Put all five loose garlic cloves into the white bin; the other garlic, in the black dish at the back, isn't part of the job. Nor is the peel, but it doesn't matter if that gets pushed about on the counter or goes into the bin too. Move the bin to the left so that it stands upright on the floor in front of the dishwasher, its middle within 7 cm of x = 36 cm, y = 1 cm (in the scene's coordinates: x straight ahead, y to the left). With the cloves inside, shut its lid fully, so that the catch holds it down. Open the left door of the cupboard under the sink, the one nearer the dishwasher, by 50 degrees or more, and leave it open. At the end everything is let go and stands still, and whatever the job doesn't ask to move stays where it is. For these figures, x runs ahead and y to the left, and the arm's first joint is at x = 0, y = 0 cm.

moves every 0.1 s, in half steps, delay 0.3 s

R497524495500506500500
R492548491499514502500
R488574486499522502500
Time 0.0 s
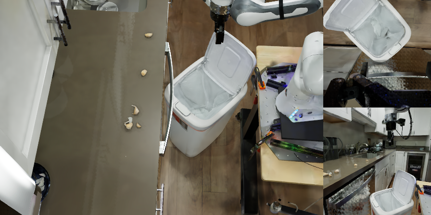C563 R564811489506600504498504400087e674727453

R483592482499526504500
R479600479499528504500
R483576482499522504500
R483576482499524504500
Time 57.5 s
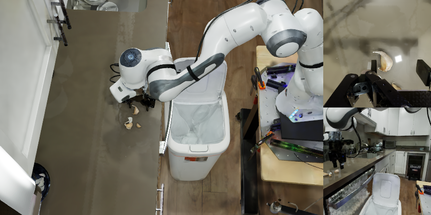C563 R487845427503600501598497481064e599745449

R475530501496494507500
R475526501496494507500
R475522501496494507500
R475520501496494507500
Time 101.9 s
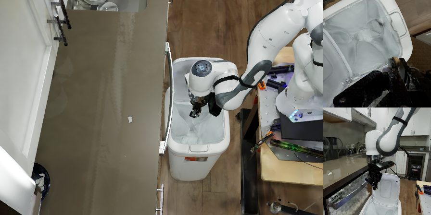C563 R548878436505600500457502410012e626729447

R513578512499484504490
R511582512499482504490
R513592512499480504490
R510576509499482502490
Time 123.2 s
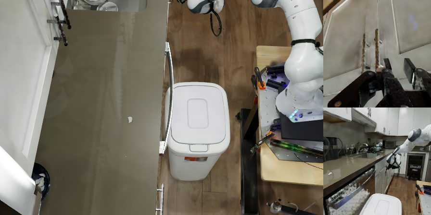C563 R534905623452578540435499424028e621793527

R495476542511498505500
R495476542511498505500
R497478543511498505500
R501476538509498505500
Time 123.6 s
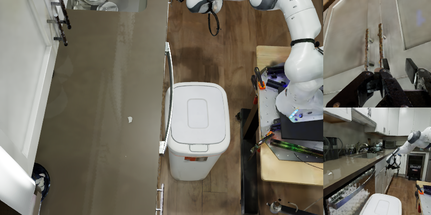C563 R533906627450576542434498425033e621797528

R503476532510498503500
R506476529508496500500
R505474525508496500500
R506474523508496500500
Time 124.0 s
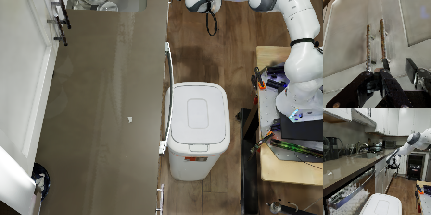C563 R532906629449574544433497426033e621801528

R504474520508494500500
R505478518506496500500
R505486512
R505494506
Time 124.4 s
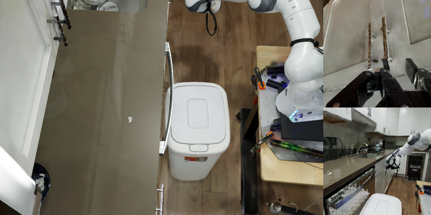C563 R532905631448573545433498426033e621802528

hold
R497500495
R497500495
R499502496
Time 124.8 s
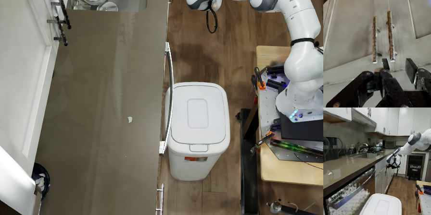C563 R533903633448572546433500425033e622802529

R501502496
R501502496
R501502496
R501502496
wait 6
R496508507
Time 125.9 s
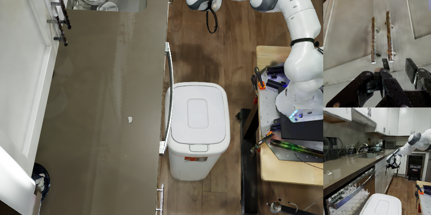C563 R532903633448572546434500425033e622802529

R490518512501500503500
R484528518503500503500
R477534526505500506500
R472534531506500506500
R471532533506500506500
R473528533505500506500
R475524534505500506500
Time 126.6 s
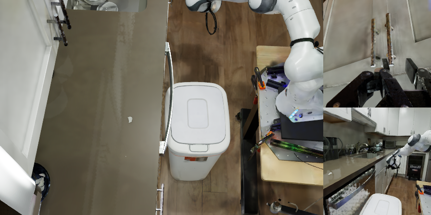C563 R531906633447571546434500425033e621805528

R478516531
R480512530
R481512528
R484510524
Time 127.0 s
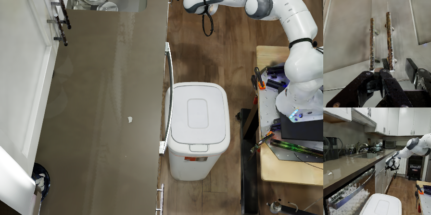C563 R528910636446569548434499425033e619813527

R485510522503498503500
R485512522
R488510519
R493508517
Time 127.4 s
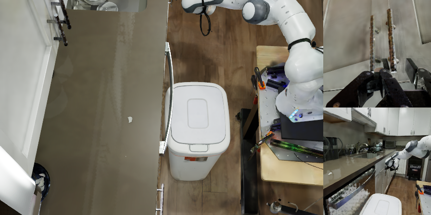C563 R526911638445569548433499425033e618819525

R496506513
R496504511
R497502510
R497502510
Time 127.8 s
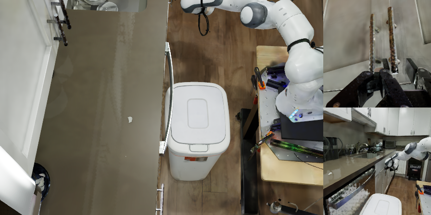C563 R525912639445568548434499425033e616823524

R497498510
R498496512
R501494511
R500494506
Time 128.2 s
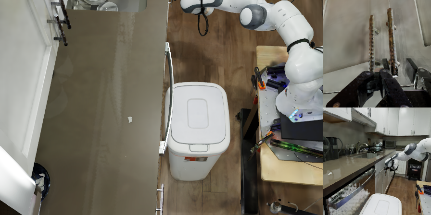C563 R524913639444568548434499425033e616825523

R499496502
hold
hold
hold
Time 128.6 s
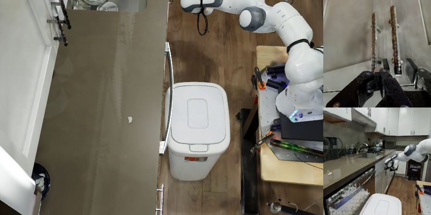C563 R525913640444567549434500425033e615827522

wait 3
R501500498500500500487
R499500496500500500487
R499500496500500500470
R499500496500500500480
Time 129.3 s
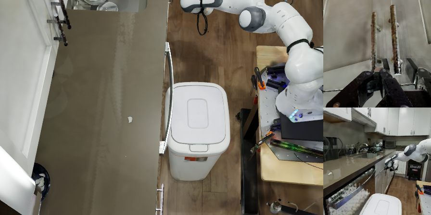C563 R524912640444567549434500425031e615827522

R499498496502500501481
R499498497502500501488
R499498497502500501488
R499498497502500501488
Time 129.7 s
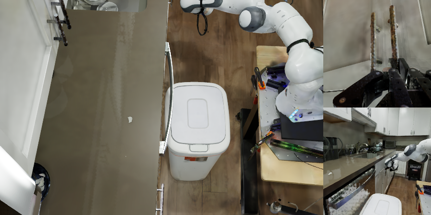C563 R524913640444567548434499425012e615827522

hold
hold
hold
hold
R505498497498502499490
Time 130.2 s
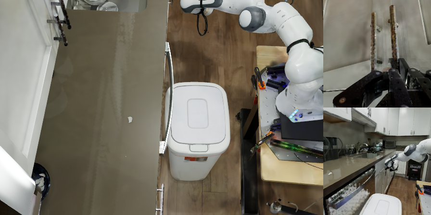C563 R524913640444567549434500425012e615827522

R512498495
R525498493497506497490
R536498490494508494490
R547498490492510493490
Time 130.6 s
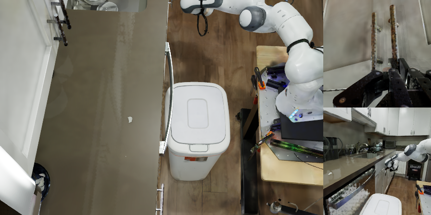C563 R525913640444566550434500425012e616826523

R554498487492512493490
R564498482490514493490
R573498481490514493490
R583498475488516492490
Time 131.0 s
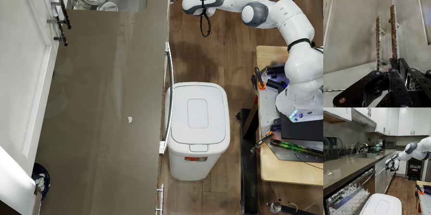C563 R529913640446567551431501427012e618822525

R591498472486518491490
R599498464484520491490
R607498460485522489490
R587498464486518491490
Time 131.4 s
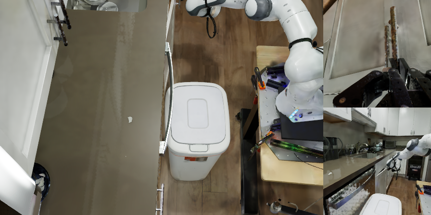C563 R537913638451569553428501431012e621813528

R588498460486518491490
R591498455484520491490
R585498457486520491490
R589498450483522493490
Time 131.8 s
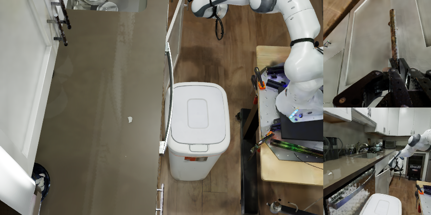C563 R548913635457573553423501436012e623803529

R591498444483522493490
R584498446485522493490
R585498441483522493490
R585498436483524493490
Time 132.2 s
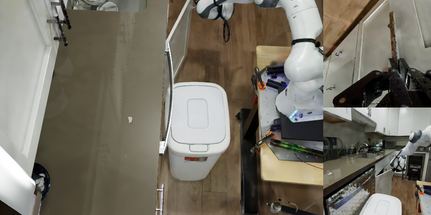C563 R560913629464577553418501443012e625794529

R577498440485522493490
R576498436485522493490
R576498431485524495490
R568498435485522495490
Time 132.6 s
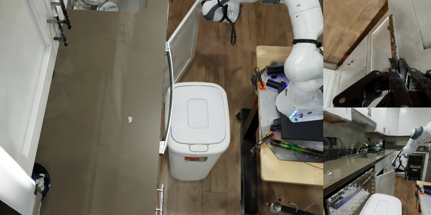C563 R570913623470580552414501449012e626786528

R568498431485522495490
R567498426485524495490
R559498430487522496490
R559498426485524495490
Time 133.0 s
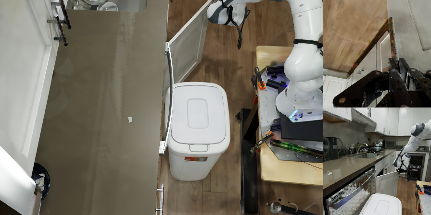C563 R581913615477583550410501457012e627779526

R558498422485524495490
R552498428486522498490
R549498423486522498490
R545498424486522498490
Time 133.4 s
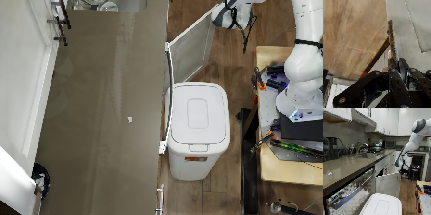C563 R591913604483587547406501466012e628772523

R541498427488522498490
R527498448490516499490
R520498456492516500490
R513498464492514500490
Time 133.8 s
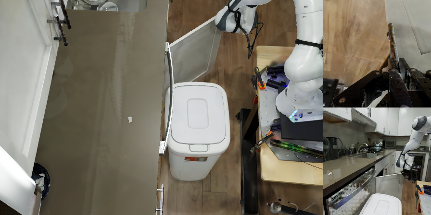C563 R599913593489589543404501474012e628767521

R510498468494516500490
R508498473494514500490
R505498478495514503490
R503498484495512503490
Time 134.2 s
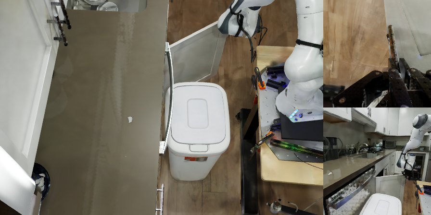C563 R603913586492591540402501478012e628764519

R502498486496512501490
R502498488496512501490e481492486
R502498488496512501490
R498498493497512501490
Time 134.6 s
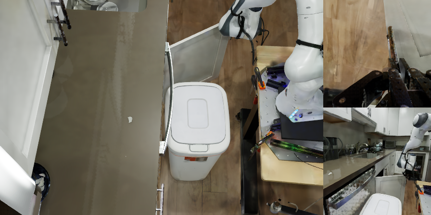C563 R606913581493592539402501481012e628762517

R496498499497510501490
R494498505499508502490
R491498508499508502490
R491498510499508502490
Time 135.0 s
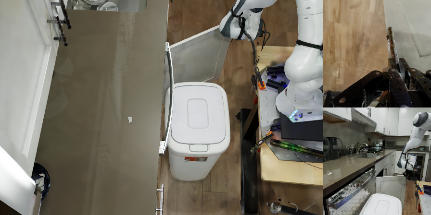C563 R607913579495593537401501483012e628761517

R490498512499508502490
R490498512499508502490
R490498514499506504490
R490498514499504504490
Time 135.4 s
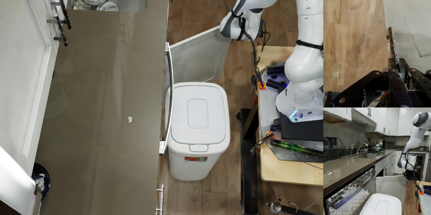C563 R607913578495593537401501484012e627761516

R490498514
R490498512
R493498508
R494498505
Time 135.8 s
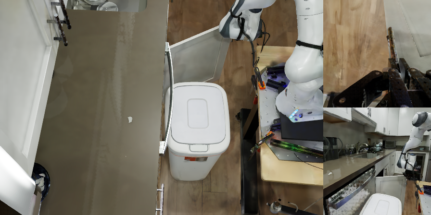C563 R607913578496593537401501486012e626761516

R495498503
R496498501
R496498501
R496498501
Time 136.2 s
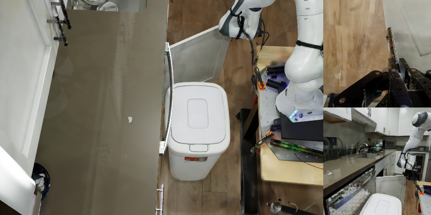C563 R607913579495593537401500487012e626761516

R496498501
R496498501
R496498501
R496498501
R496498501
R496498501
R496498501502500501520
R496498501502500501520
R496498501502500501520
R504502499501500498512
R516504497
R520506496
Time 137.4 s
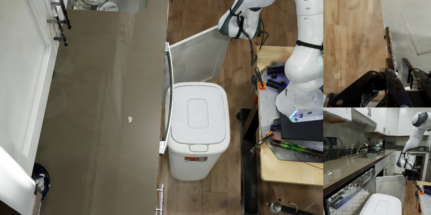C563 R605912580494593537401499487025e626761516

R520506496
R520506496
R520506496
R518506495
R516504497
R509502499
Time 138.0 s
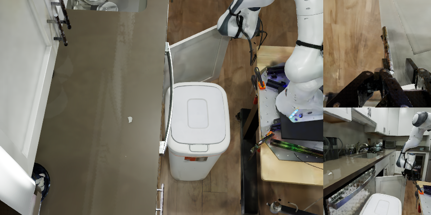C563 R604912580493593537401498486033e626761516

R506456481
R503410463
R504366447500498500540
R504336434499498502540
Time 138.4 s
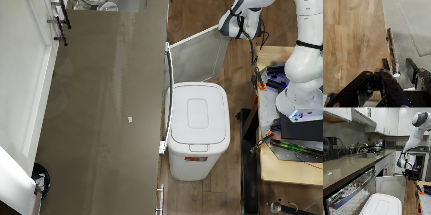C563 R606912579495593537401500487033e626760515

R502372440495496503540
R502416453493496502540
R502460465493496502535
R507490479493498502526
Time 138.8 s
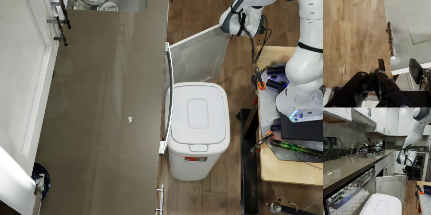C563 R607898575497592540401501488048e626750506

R504502487494498500517
R500504492493498502508
R499502497495498503500
R496498501
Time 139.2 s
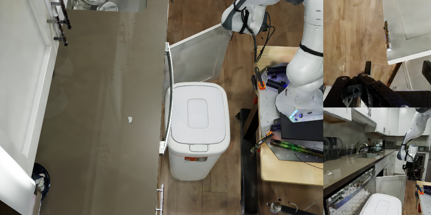C563 R607889571496592540401501488079e627742496

R497496503
R493496502
R493496502
R494500500
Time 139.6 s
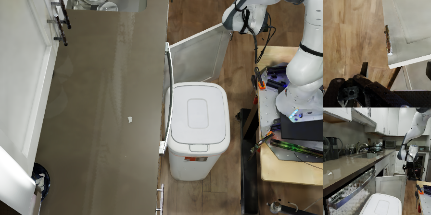C563 R608890570496593537401500488087e628741496

R496500501
hold
hold
hold
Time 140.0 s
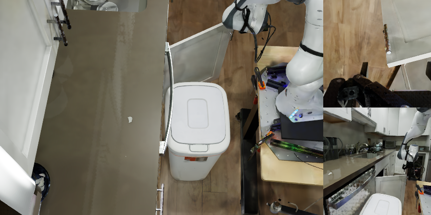C563 R607890570495593537401499487087e628741496

hold
hold
hold
hold
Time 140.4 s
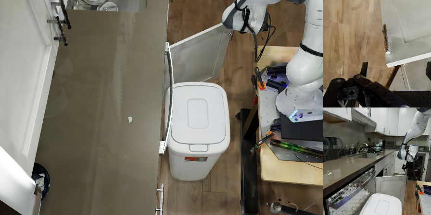C563 R607890570494593537401499487087e628741496

hold
hold
hold
hold
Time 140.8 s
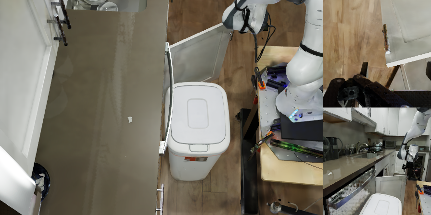C563 R607890570494593537401499486087e628741496

hold
hold
hold
hold
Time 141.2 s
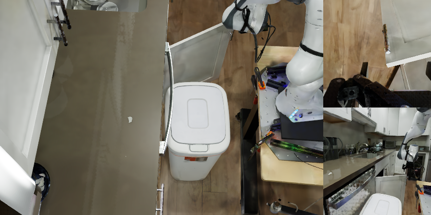C563 R607890570494593537401499486087e628741496

done
